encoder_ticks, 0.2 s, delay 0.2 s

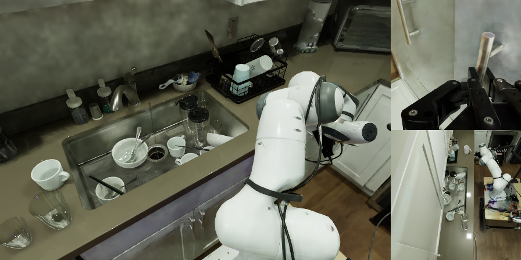R joints -43 56 -38 -93 107 131 -46, 277 -720 -122, 60 -37 -71, 76 1 65, 13. Camera -89 264 705, 61 -40 -69, -55 -83 0
1554,2684,1618,987,3264,3544,1521,13

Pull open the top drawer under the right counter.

1501,2672,1557,931,3190,3509,1467,0
